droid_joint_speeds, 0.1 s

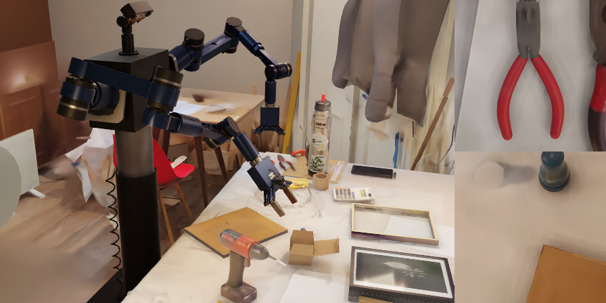R joints -11 68 -87 -139 -69 -67, 592 -150 87, 62 -4 -78, -25 -96 -16, 74. L joints 18 5 -109 82 -63 41, 353 463 71, 0 0 -100, 97 26 0, 74. Camera 935 -1677 852, -32 88 -34, 94 34 0

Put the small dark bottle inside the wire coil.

[-0.19, -0.11, -0.02, -0.46, 0.07, -0.53, 0.00, 0.00, 0.00, 0.00, 0.00, 0.00, 0.00, 0.00]
